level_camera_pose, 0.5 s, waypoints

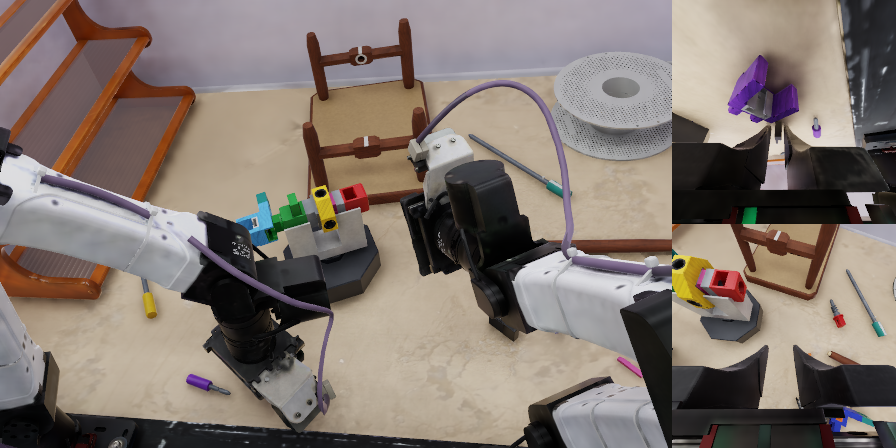R 28 604 527, -33 44 84, 93 1 37, 39. L -231 687 425, -12 99 13, -70 1 -72, 21. Camera 701, -12 73 68, 99 16 0
R507651382467544584593501537039 L442672356488599513430501428021

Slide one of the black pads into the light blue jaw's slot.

R507651382468543584593500536039 L442666356488599513430501428000
